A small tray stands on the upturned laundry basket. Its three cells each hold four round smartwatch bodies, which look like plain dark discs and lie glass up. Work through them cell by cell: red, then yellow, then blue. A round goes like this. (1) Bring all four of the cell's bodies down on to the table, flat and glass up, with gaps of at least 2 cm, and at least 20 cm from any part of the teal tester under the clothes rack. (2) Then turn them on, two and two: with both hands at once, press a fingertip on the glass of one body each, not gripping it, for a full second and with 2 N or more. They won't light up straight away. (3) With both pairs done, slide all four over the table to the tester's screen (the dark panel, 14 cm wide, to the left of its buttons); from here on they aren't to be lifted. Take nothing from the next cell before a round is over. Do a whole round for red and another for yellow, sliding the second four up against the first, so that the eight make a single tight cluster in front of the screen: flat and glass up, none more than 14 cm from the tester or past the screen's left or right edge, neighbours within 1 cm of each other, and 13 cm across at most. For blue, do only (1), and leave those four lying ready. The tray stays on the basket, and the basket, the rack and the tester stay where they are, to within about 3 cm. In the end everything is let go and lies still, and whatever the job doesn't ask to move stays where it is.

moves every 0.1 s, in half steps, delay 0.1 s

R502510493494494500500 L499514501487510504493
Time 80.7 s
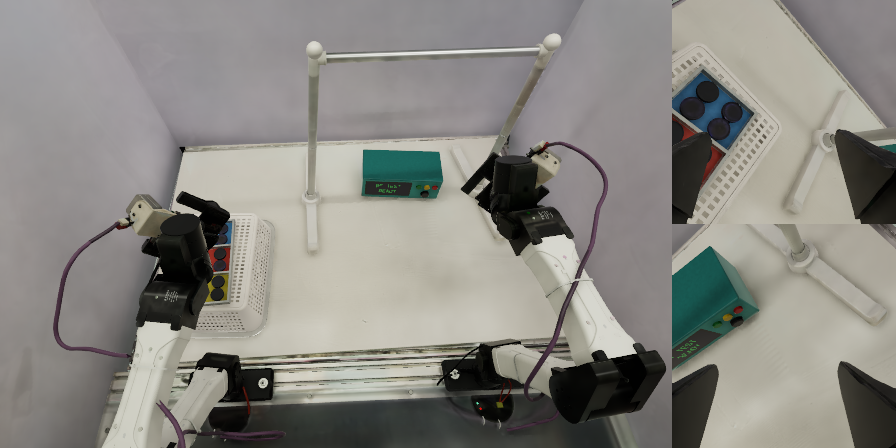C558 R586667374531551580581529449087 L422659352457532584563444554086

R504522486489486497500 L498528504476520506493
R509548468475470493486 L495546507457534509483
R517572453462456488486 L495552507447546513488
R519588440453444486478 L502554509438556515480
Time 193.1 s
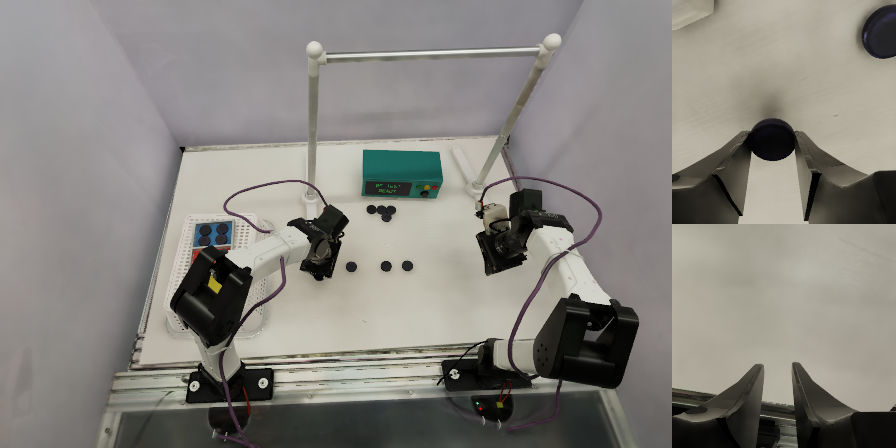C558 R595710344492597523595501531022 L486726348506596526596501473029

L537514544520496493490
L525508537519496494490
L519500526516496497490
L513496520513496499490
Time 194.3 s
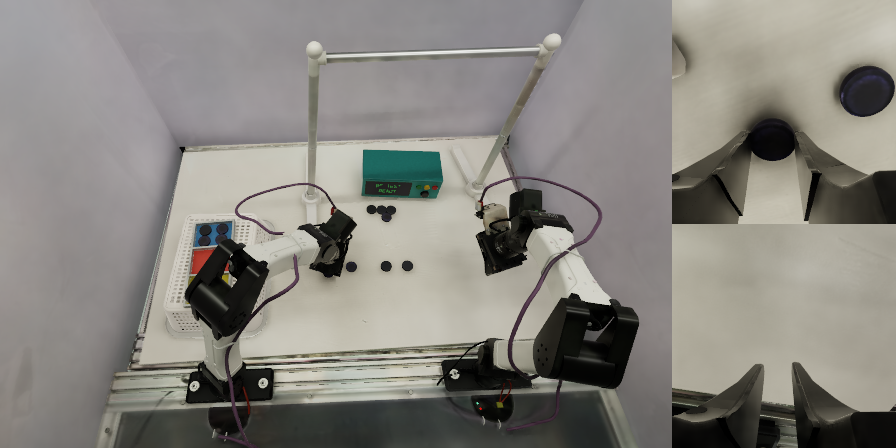C558 R595710344492597523595501531022 L491731353508594533597501474029

L504494507
L503494506
L503494503
L503494503
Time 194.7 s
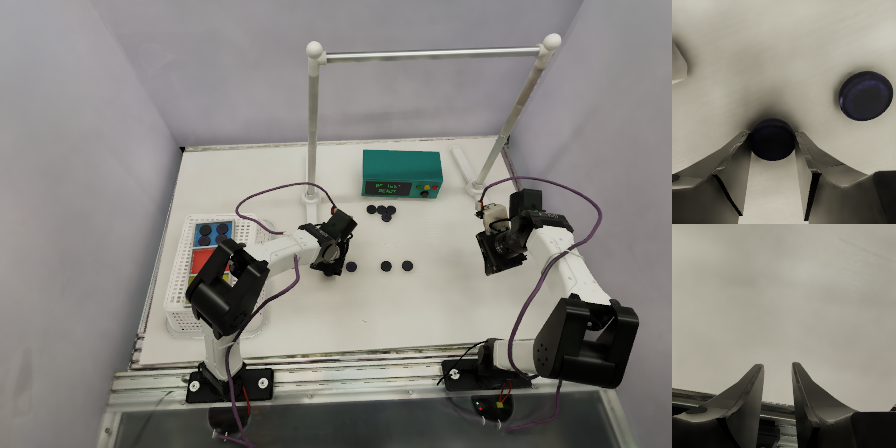C558 R595710344492597523595501531022 L491731354508594534597501474029

R489502502 L503494503501500499514
R474502504 L501492501501500499511
R440508514501502501500 L500476500500500500509
R410512522 L500458500
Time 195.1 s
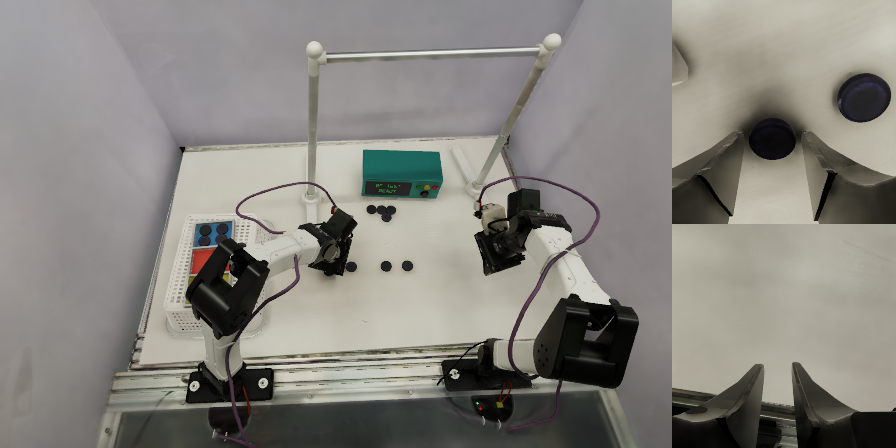C558 R593710344491597523595501532022 L491731354508593535597501474039

R377520534501508501500 L500440500
R356526541503514500500 L496430493
R343526550506520500500 L482446489494496500492
R337518561510522502500 L471460486492492500492
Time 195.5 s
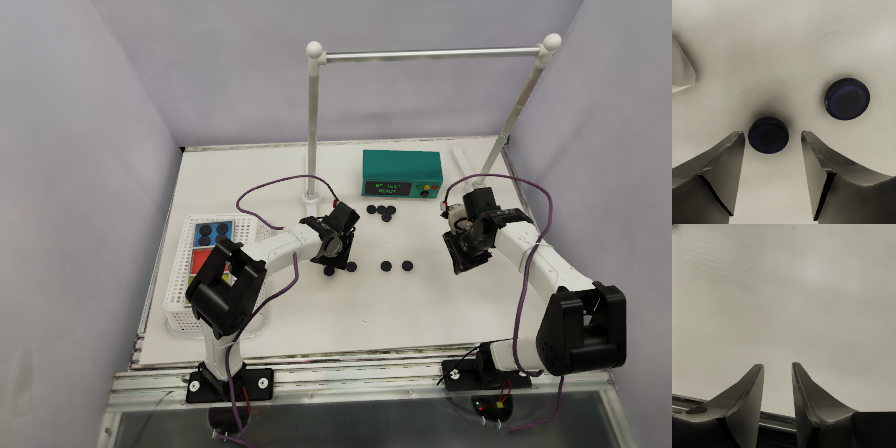C558 R573714346489598519593503537022 L493726356509593535597501474038

R344510572515524502500 L467486487489486499484
R352508572517526504500 L468506488483482499489
R372512562517524504500 L475510493485480498492
R388514552514522504500 L482514492485484498500
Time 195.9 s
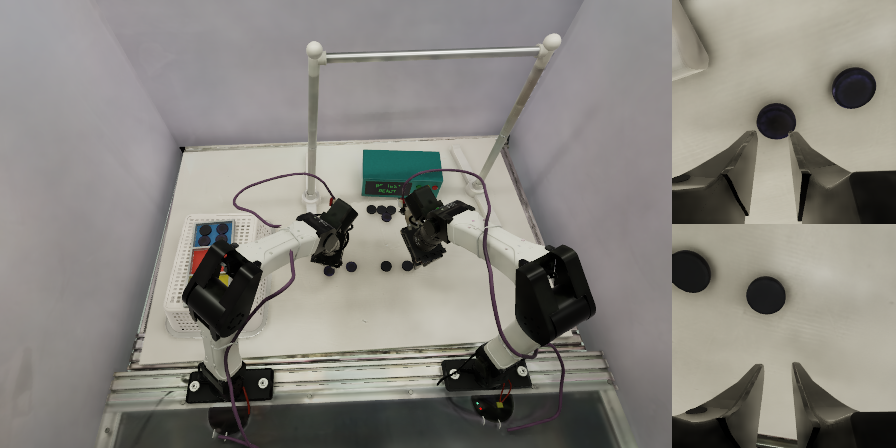C558 R548718352490598520594503534022 L490724355506594533598501479021

R414520545513518502500 L488514489487488498500
R433524542513516502500 L489512485487494498500
R460524533513514502500 L489508488490496498500
R477518529513512502500 L489506488490496498500
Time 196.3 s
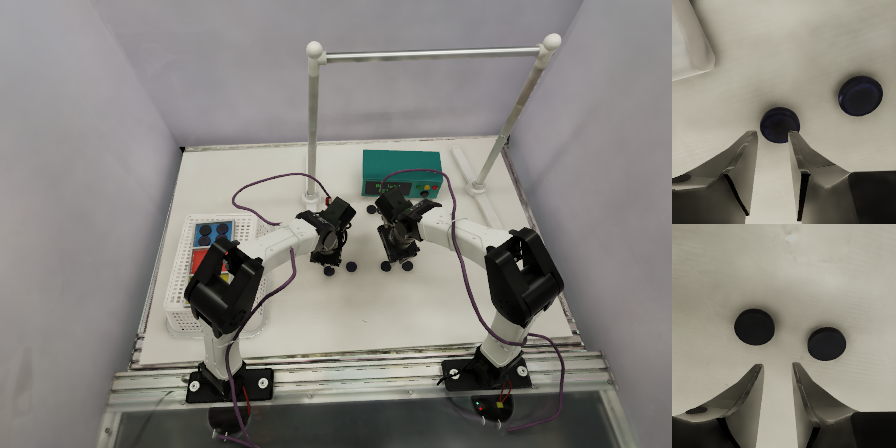C558 R536723356490597521595503530022 L490725356506595531599500483021

R487506525513508502500 L489504488490496498500
R492502521511506501500 L488504489490496498500
R496502514507504499500 L488504489492498500500
R498504510506504497500 L492504491494498500500
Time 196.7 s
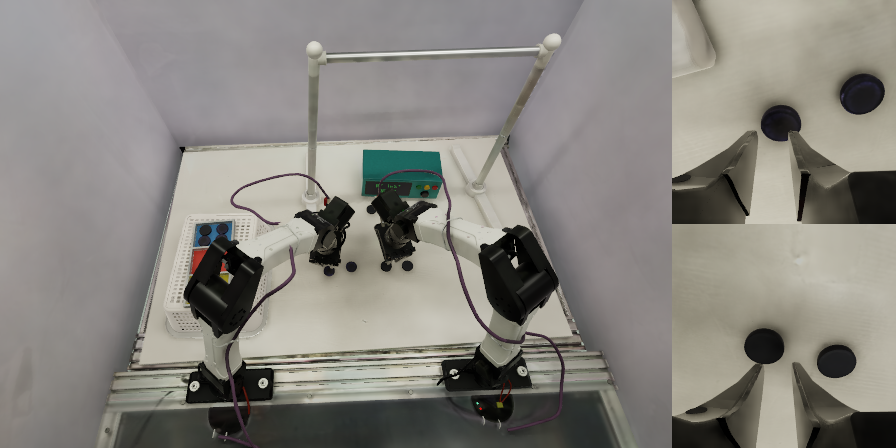C558 R534725358489596525596504527022 L489725355506595529599499485021

R498504507504504496500 L498502491
R500504508504504496500 L500502494
R498504507
R498500507
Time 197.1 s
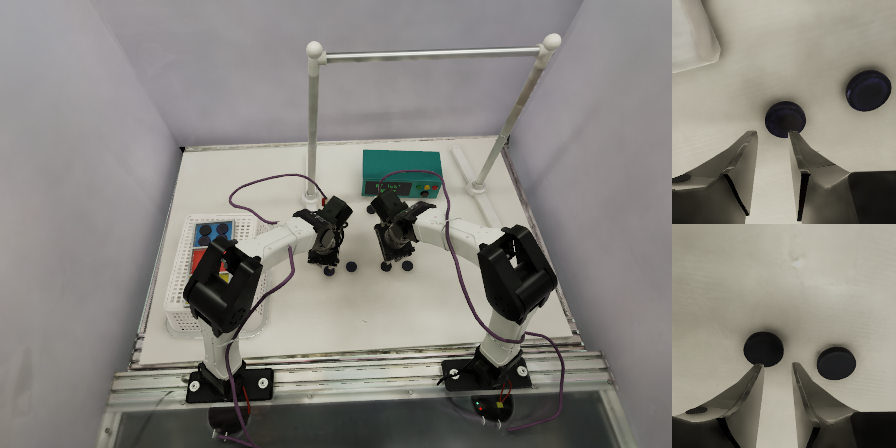C558 R534725359491596525596503526022 L488725355506596528599498486021

R497498506
R498496504
R497496503
R499496501
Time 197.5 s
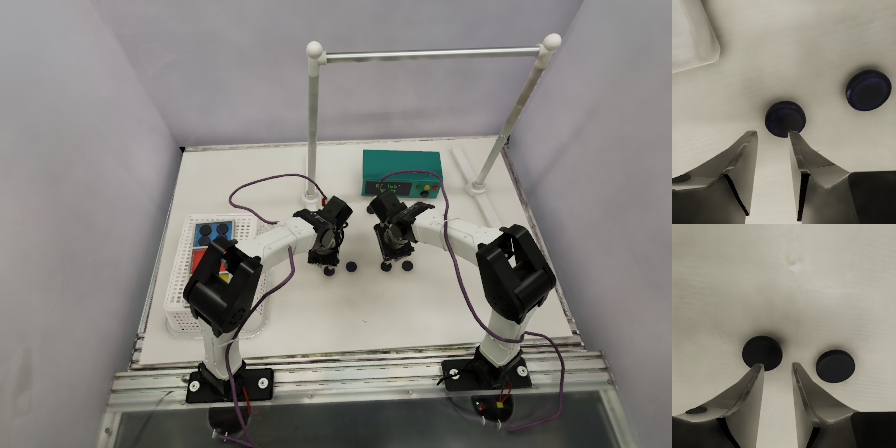C558 R534725359492596527597501525022 L488725355506596528599498486021

R499496501
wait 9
R500512497496500498500 L497512500497500503500
R502526496493500495500 L493524501494500505500
R503532494490498495500 L493532498493500507500
R506538492489500494500 L493534495491502508500
R506530492492500494500 L493528498493502507500
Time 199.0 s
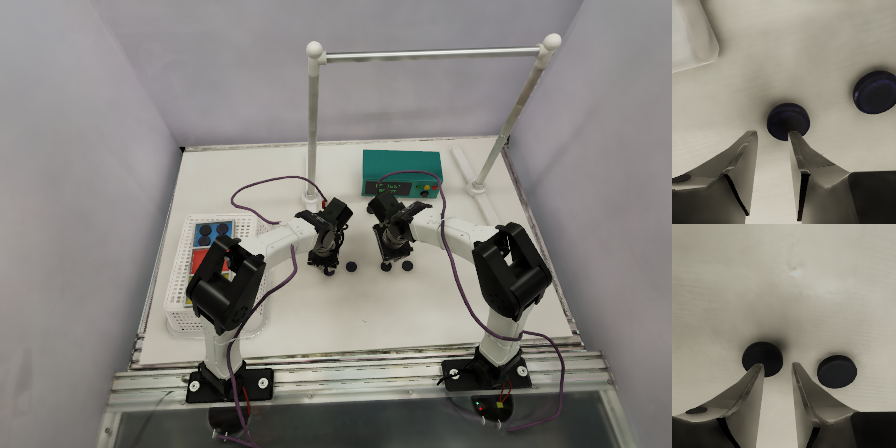C558 R534728359494597524597500525022 L488729354503597524599500486021

R505522493493500495500 L494520500496502504500
R505518493494500497500 L496518501496502504500
R505518493494500497500 L496518501496500504500
R506518492494500497500 L496518501
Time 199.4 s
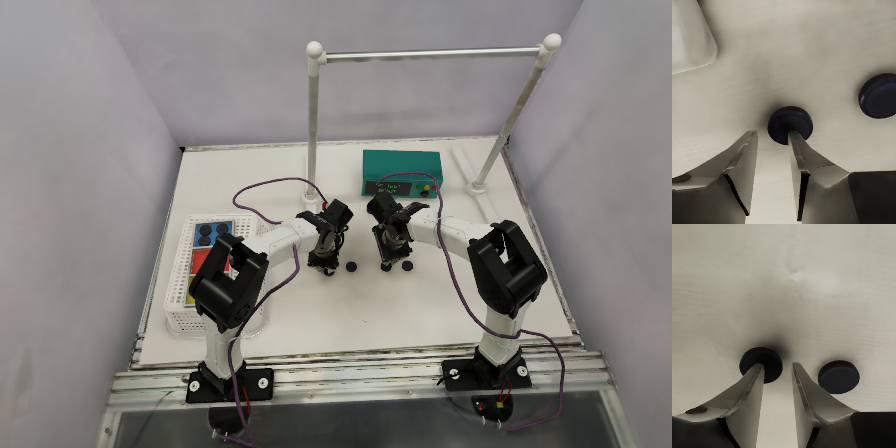C558 R534729359494597524597500525022 L488729354503597524599500486021

R506518492494500497500 L496518501496500504500
R506518492494500497500 L496518501496502504500
R506518492494500497500 L496518501496502504500
R506518492494500497500 L496516501
R506516492 L496516501
R506516492 L496516501
R506516492 L496516501
R506516492 L496516501
R506516492 L496516501
R506516492 L496516501
R506516492 L496516501
R506516492 L496516501
R506516492 L496516501
R506516492 L496518501
R506516492 L496516501
R506516492 L496516501
R506516492 L496516501
R506516492 L496516501
R506516492 L496516501
R506500492 L496506501
R506484492496498498500 L496494501
R524454497500500500500 L499460501499500501500
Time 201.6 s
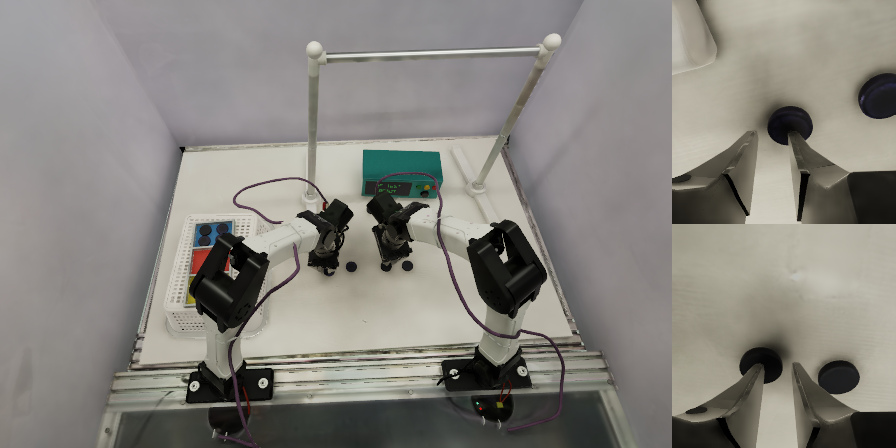C558 R534729359494597523597500525022 L488729354503597524599500486021

R544426501503500503500 L501430501
R575440508507500505500 L543430518503500497500
R600458518510498508500 L588438534507502493500
R584494510508498506500 L599472535507500493500
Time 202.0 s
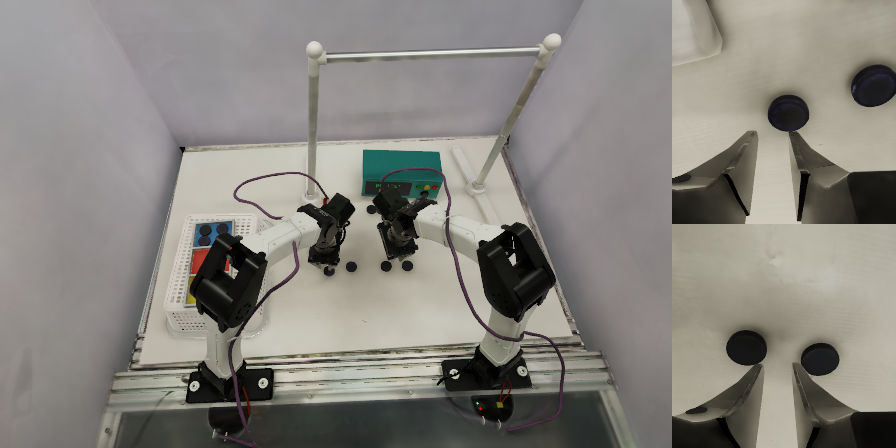C558 R539723360494597525597500524022 L490724355503597523599500486021

R556528493503494503500 L591512520503500497500
R518526490503492503500 L545534502
R499510496505492506500 L515528502
R496498501505494506500 L505504509507496499500
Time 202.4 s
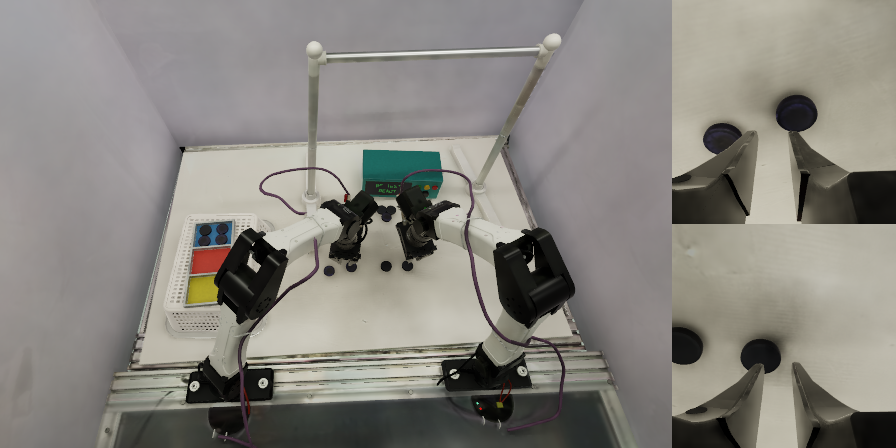C558 R549726360495597525597499523022 L502726357505597523599499484021

R496494501504494507500 L505494512509498498500
R497496497503496506500 L504494510507498499500
R500496494501496504500 L501490510507498499500
R500494494 L501490510507498499500
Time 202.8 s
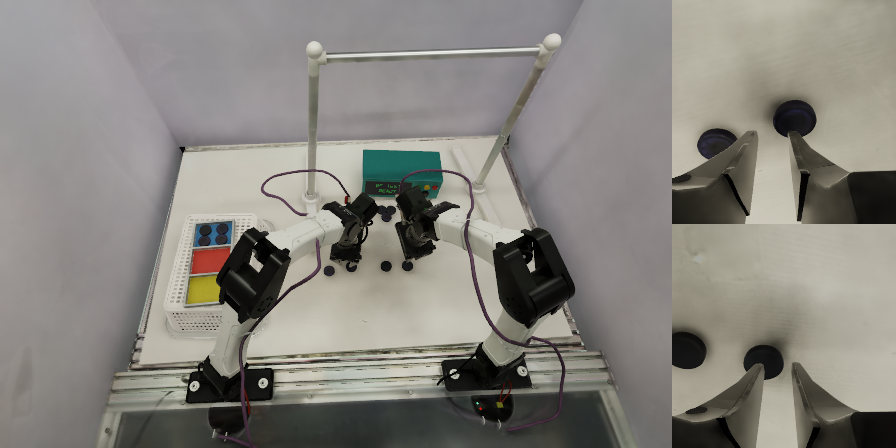C558 R548726361493596526597500524022 L502727357505597523599499485021

R500492497 L501490510507498499500
R499492501 L502490509507498499500
R500496500 L501490507
R503512497496500498500 L497502503501500501500
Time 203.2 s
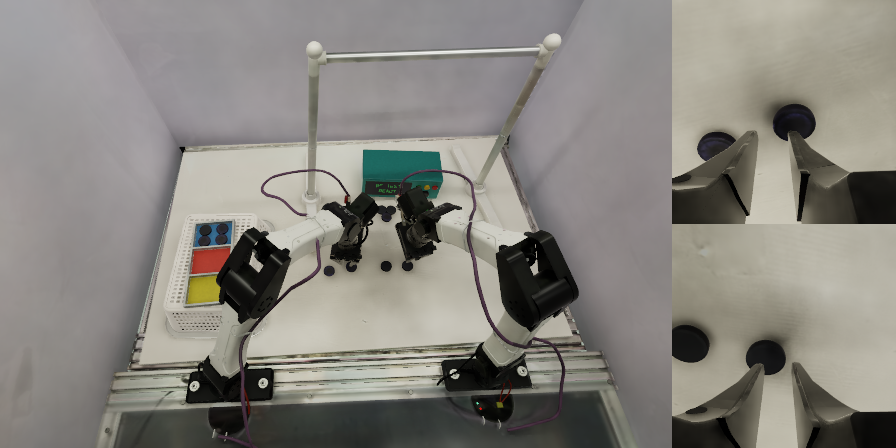C558 R548725360492596527597501526022 L503728358505597525599499485021

R506526492490500495500 L494514500498500504500
R505532490490500495500 L494520497496500504500
R506538489489500494500 L495524494494500505500
R508540488488502492500 L495528494493500507500
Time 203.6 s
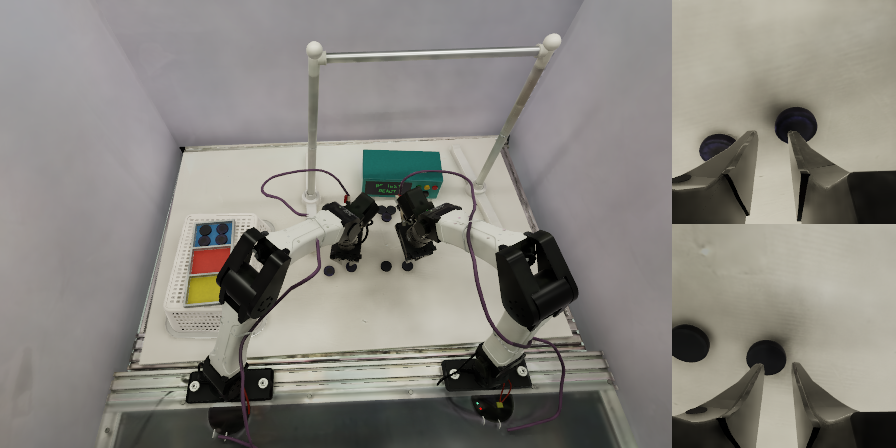C558 R548726360492596527596501526022 L502728358504597526599499486021

R506536489488502492500 L495532491493500507500
R506530492490502492500 L495530491493500507500
R506522495493502495500 L496524493494500505500
R504518496493502495500 L496520496496500504500
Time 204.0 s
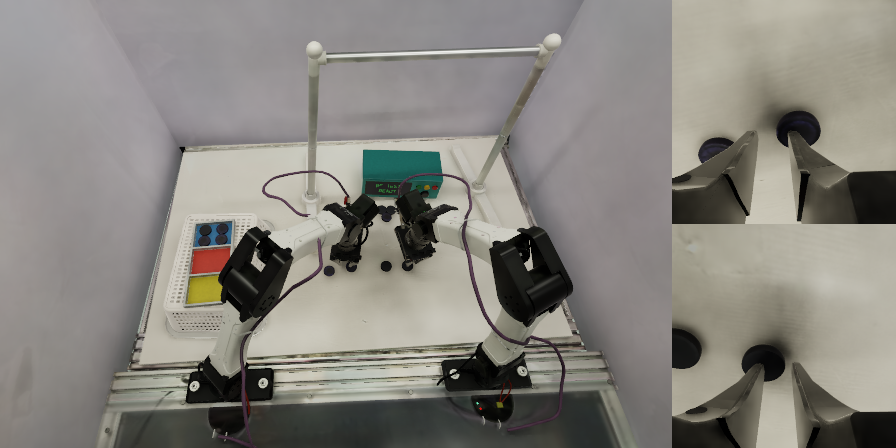C558 R548729359493597524596501526022 L502729358503597525599500486021

R504518496494502497500 L496520496496500504500
R503518494494502497500 L496520496496502504500
R504518496493502495500 L497520494496502504500
R503518494493502495500 L497518494496502504500
R503516494494500497500 L497518494496502504500
R503516494494500497500 L496516496496500504500
R503516494494500497500 L496516496
R503516494494502497500 L496516496
R503516494494502497500 L496516496496500504500
R503516494494502497500 L496516496
R503516494494500497500 L496516496
R503516494494500497500 L496516496
R503516494494500497500 L496516496
R503516494494502497500 L496516496
R503516494494502497500 L496516496
R503516494494502497500 L496516496
R503516494494502497500 L496516496
R503504494494500497500 L496504496496500504500
R504492496494500497500 L496492496
R504472496508504500500 L497470494510506499500
R504450496524508503500 L497450494526512493500
R502438485545510508500 L497438484545520487500
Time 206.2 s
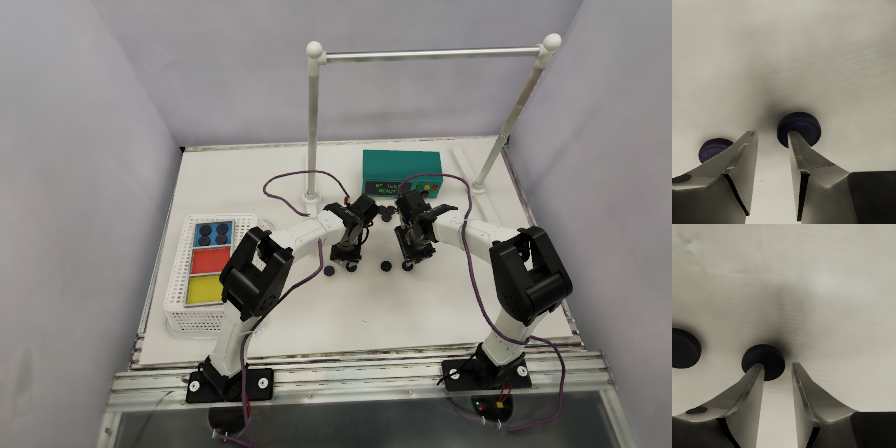C558 R549729359493597524597500526022 L502729358503597525599501486021

R501430480562514512500 L498426474559526482500
R493444477574518514500 L513428475572530475500
R490462480579520515500 L528428486581530467500
R491480481577524517500 L533440492584530465500
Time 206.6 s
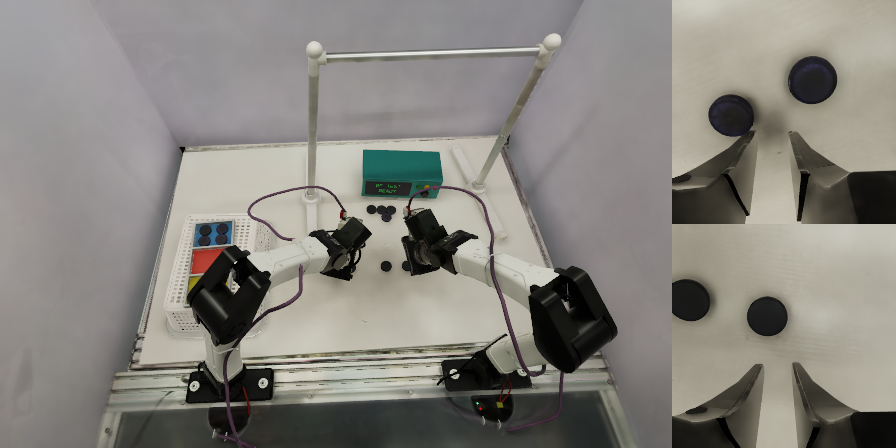C558 R549722350489588546597499525022 L497728348509590542597502475021

R492484485578526518500 L534446493584528465500
R491476502568526519500 L537444505574522465500
R492468515560526519500 L540436515565516468500
R494462529543524518500 L542428532550508471500
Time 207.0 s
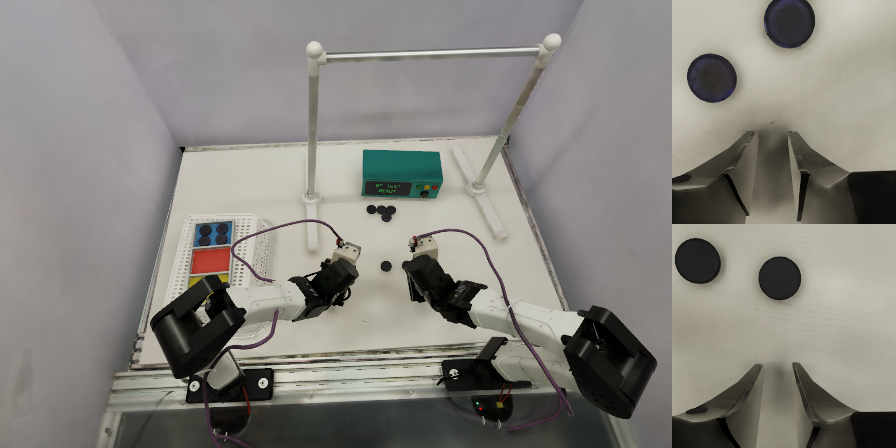C558 R549725342487569571598496521022 L497730340525572564592503460021

R498464531531520513500 L538428536537504475500
R500470527519516509500 L531434531525502480500
R500476521515514508500 L523444522518502484500
R501480516511512506500 L518452516515502487500
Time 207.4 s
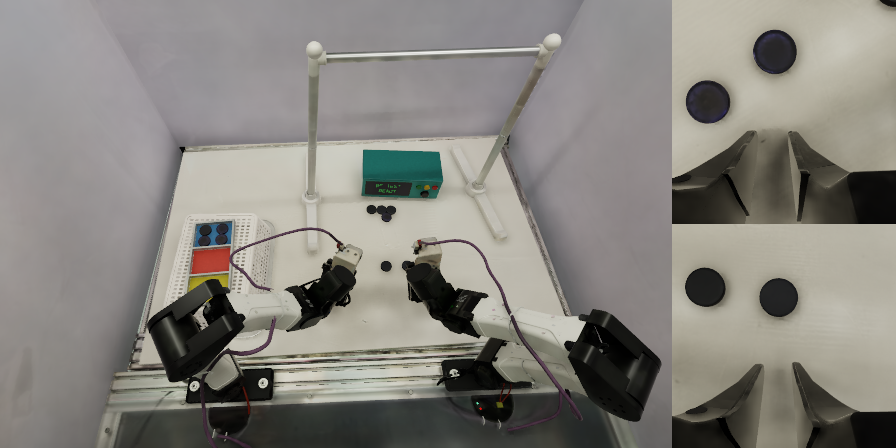C558 R548723344488562577599498517022 L499727342530564570591502459021

R502482514510510505500 L515454513513502488500
R501486510508508503500 L514460512512500489500
R498488507506504503500 L507476507507500493500
R497492506 L503494503
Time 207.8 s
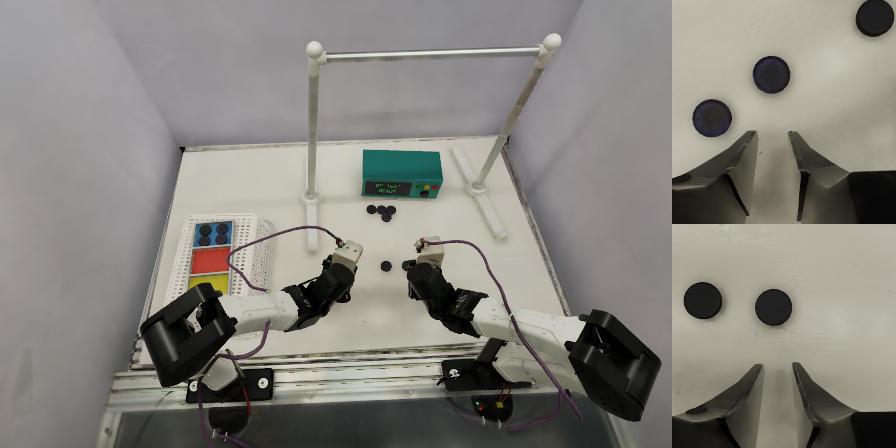C558 R549721345490559580599499513022 L501721344534558574591500459021

R497496503 L500504497
L499506496
L499506496
L499506496
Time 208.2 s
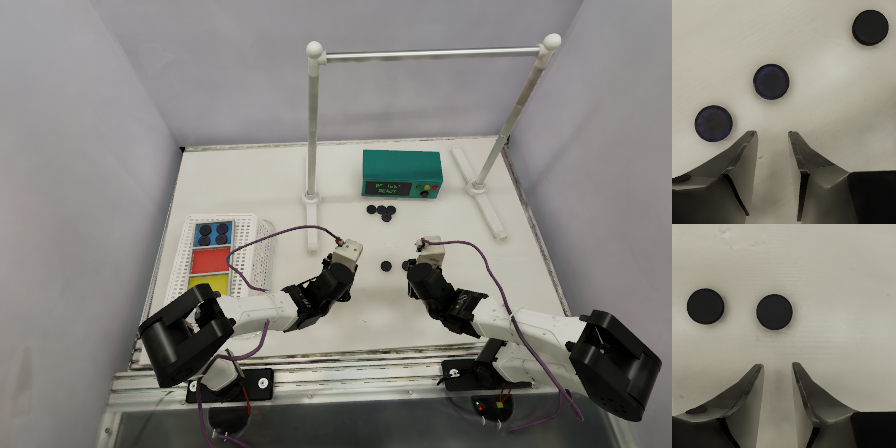C558 R549720346490558581599500512022 L502720345534557575591500459021

L499506496
L497506497
L499506499
L499504499
L499504499
L499504499
hold
L499504499
L499504499
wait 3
L502516511500502500500
L505528523500504500500
L506532530
L510528534503506497500
L511506530505504493500
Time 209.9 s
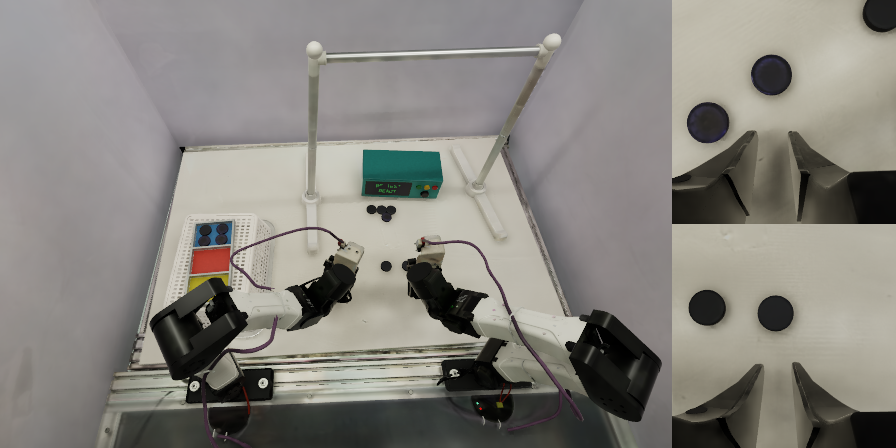C558 R548720346490558581599500512022 L501727346532560573591502458021

L514494522506504492500
L515486516506504492500
L512486513505504493500
L511488512505504493500
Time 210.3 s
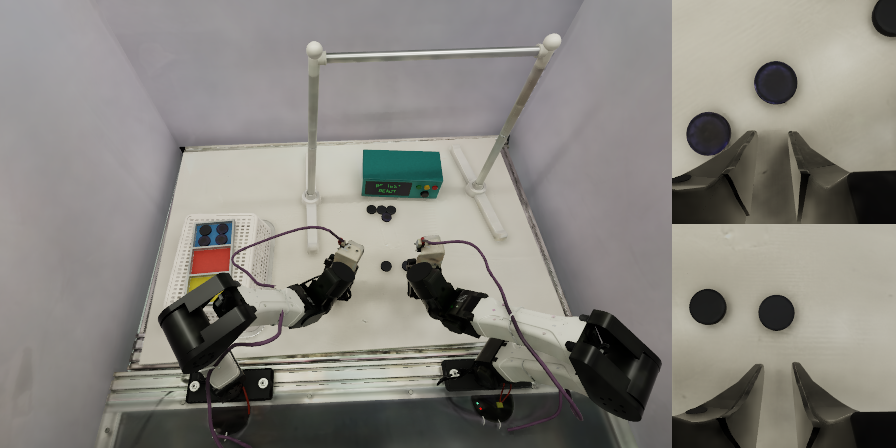C558 R548720346490558581599500512022 L501727347533559573591502458021

L509490510502504493500
L508490512503502494500
L505494509
L505502509
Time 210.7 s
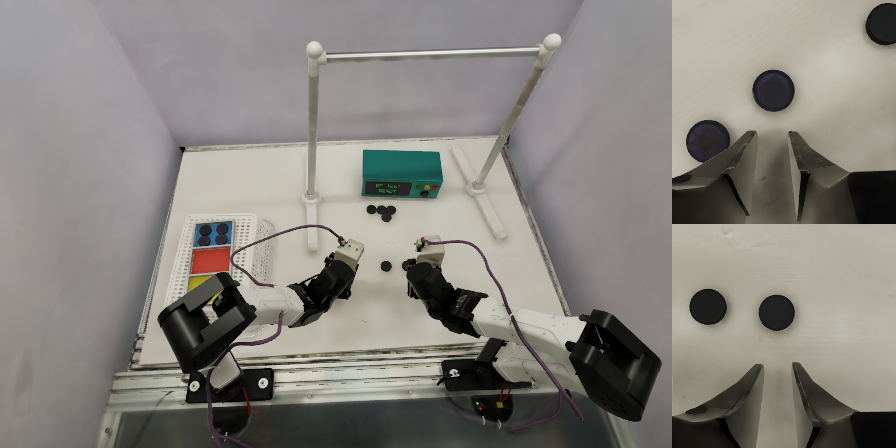C558 R548720346490558581599500512022 L502726348535558574590501457021

L507510510
L508514515
L509514519
L518510532503500497500
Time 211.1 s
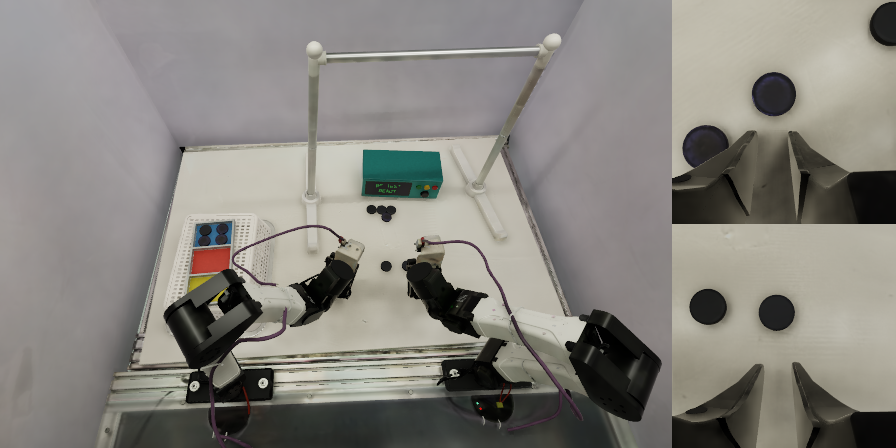C558 R548720346490558581599500512022 L502729349535558573590501456021

L527504545506500495500
L537504561506500495500
L539506570
L541506579504500499500
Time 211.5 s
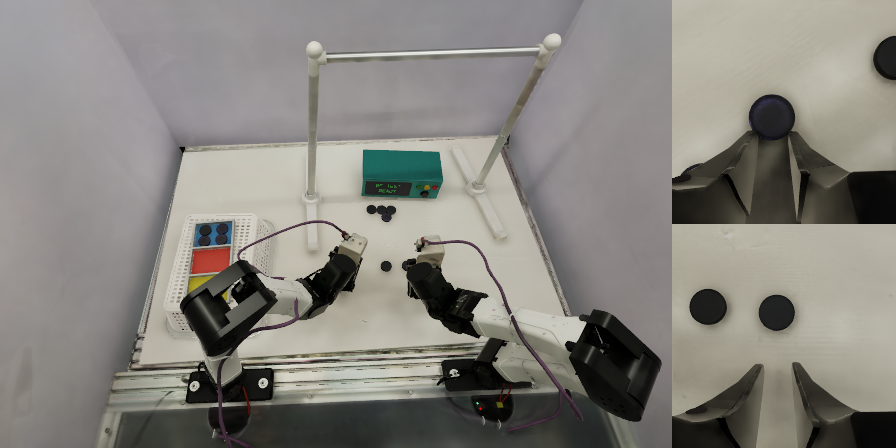C558 R548720346490558581599500512022 L506730356536555575590499457021

L542506586504502499500
L544508587506502500500
L544508587506502500500
L545510586507502499500
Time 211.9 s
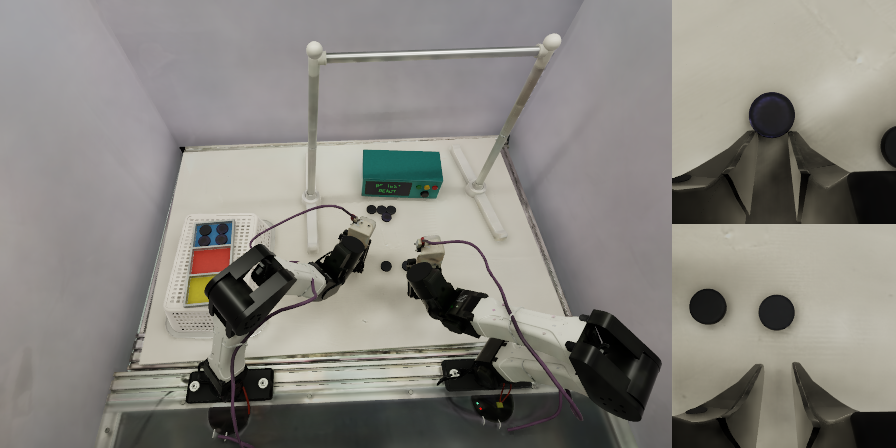C558 R548720346490558580599500512022 L513729371537550578591499458021

L544512584507504499500
L540512577507504499500
L536514570504502499500
L530514557503502500500
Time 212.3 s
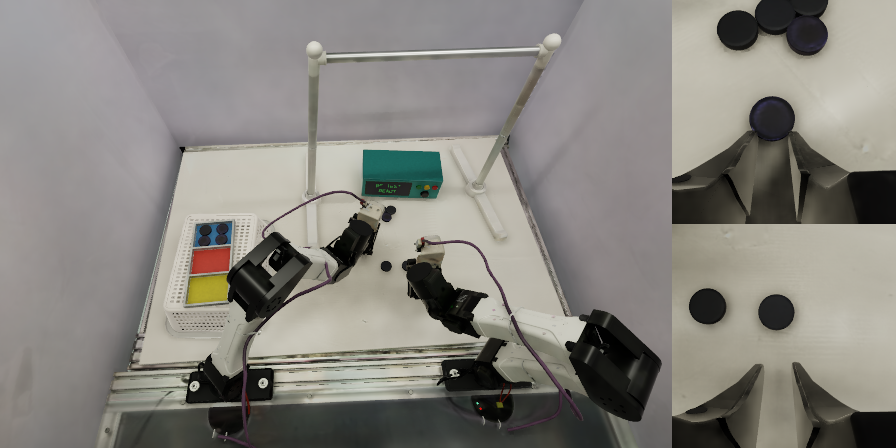C558 R548721346490559580599500512022 L520729385539544581590499457021

L525516545503502500500
L517518531
L510518520
L505518509
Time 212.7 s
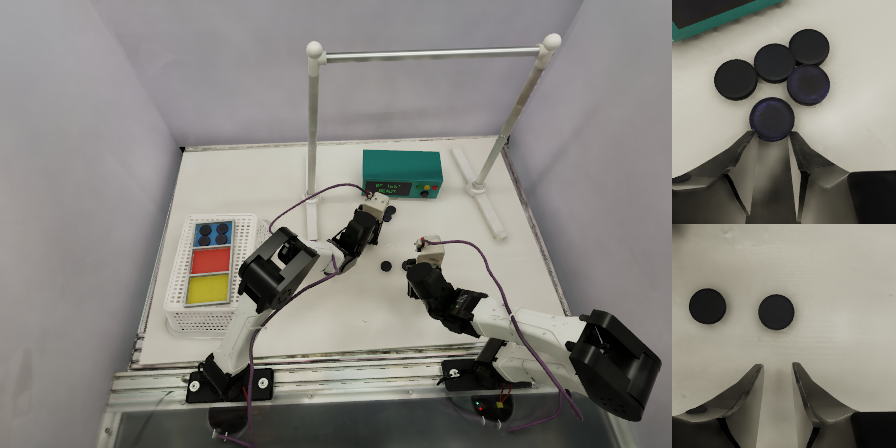C558 R548721346490559580599500512022 L524729393540540583590499457021

L501518501496500504500
L499520499494500505500
L499520499494500505500
L499520499494500505500
L499518499494500505500
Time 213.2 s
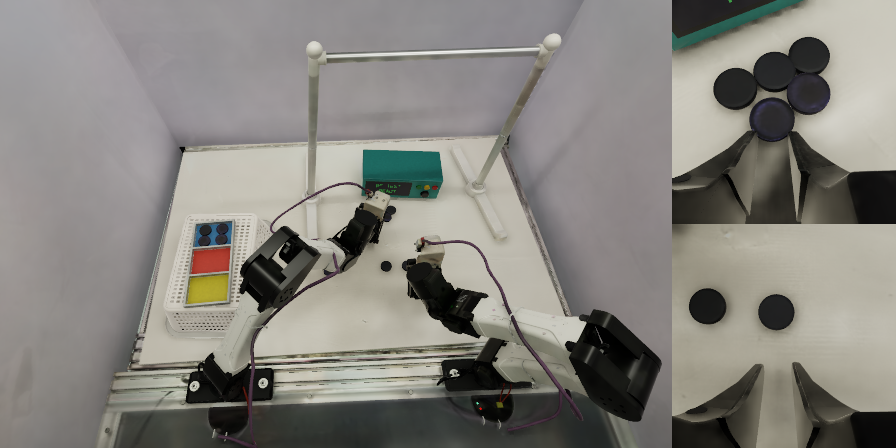C558 R548721346490559580599500512022 L525729394540539583590499456021

L497518497493500504500
L495518494493500504500
L495518494493500504500
L495518494494500503500
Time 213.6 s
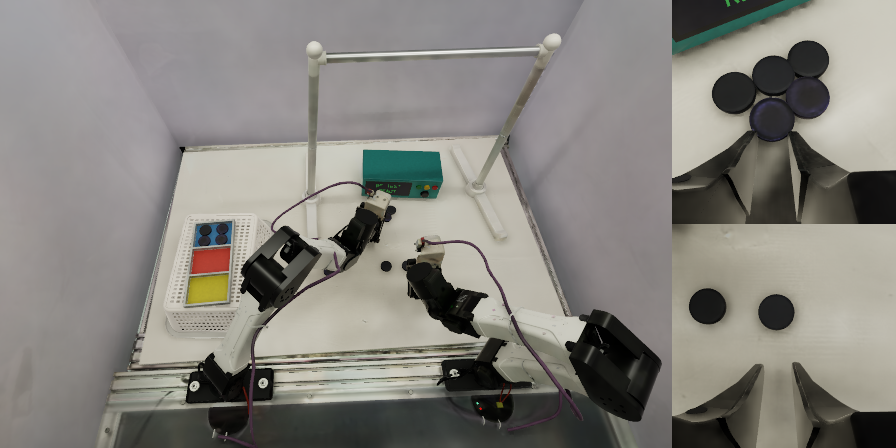C558 R548721346490559580599500512022 L526729394540539583590500456021

L495518494494500503500
L493518493
L495516494
R498512510 L492504488
R496524522 L490492482
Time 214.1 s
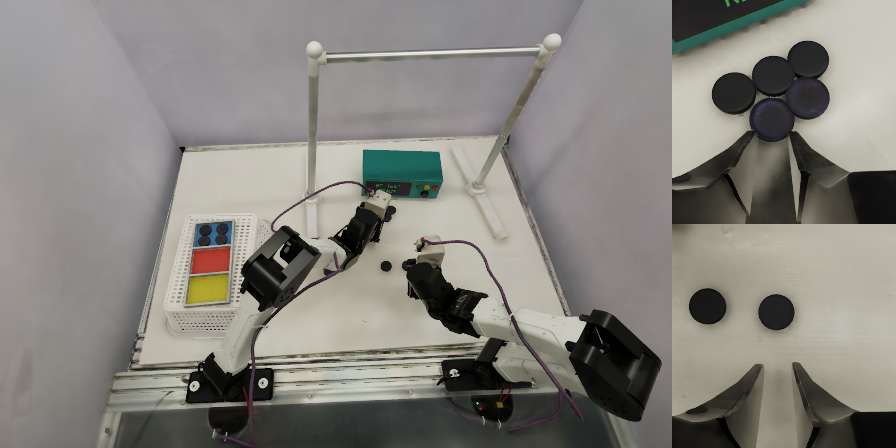C558 R548721345490559580599500512022 L526729394540539583590500456021

R493528528 L482458468496502504500
R491522532 L475424452494504505500
R489504524507500507500 L451398423490510507500
R489494518508500509500 L441372408493518504500
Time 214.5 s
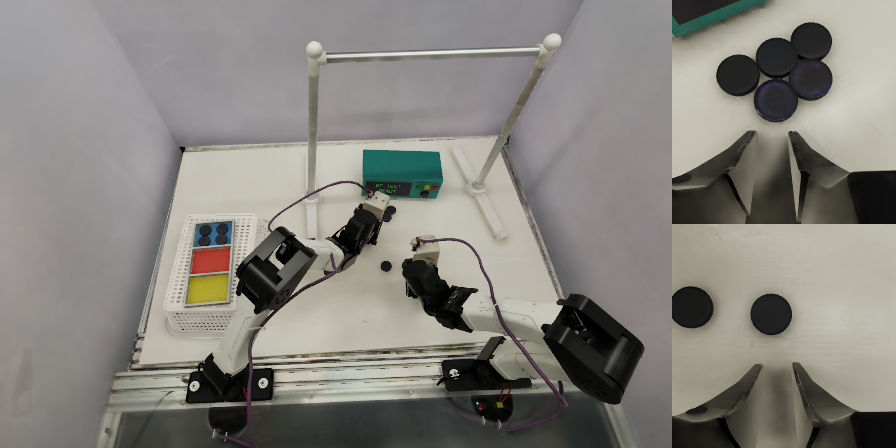C558 R548726348492561579599497512022 L522729390539546580590501456021

R491492511507500507500 L426376394499524499500
R494494508505500506500 L416388392504526496500
R497496506 L405418389506526495500
R498498504 L405442386503528497500
